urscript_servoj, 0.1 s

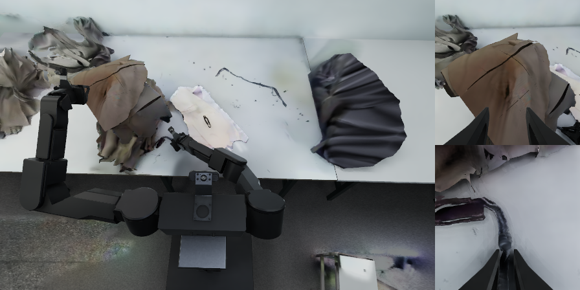R joints -48 -12 72 -46 -43 -5 30, 522 227 13, 48 58 -66, 77 -63 0, 14. L joints 71 -81 -39 91 84 5 -60, 474 514 499, 88 -4 -46, -5 -100 0, 38. Camera -175 -47 1194, 50 1 -87, 2 -100 0
servoj([-0.8291, -0.2117, 1.2493, -0.7960, -0.7465, -0.0830, 0.5165]) # right
rq_move(218) # right
servoj([1.2415, -1.4075, -0.6862, 1.5926, 1.4675, 0.0887, -1.0452]) # left
rq_move(157) # left

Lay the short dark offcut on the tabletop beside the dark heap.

servoj([-0.8239, -0.2092, 1.2484, -0.8011, -0.7490, -0.0844, 0.5213]) # right
rq_move(255) # right
rq_move(152) # left
